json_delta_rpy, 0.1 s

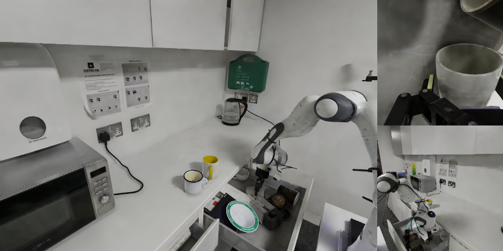R 476 -163 -171, -1 27 -96, -11 96 27, 81. Camera 247 775 612, 59 -72 -36, -78 -63 0

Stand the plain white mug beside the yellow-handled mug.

{}
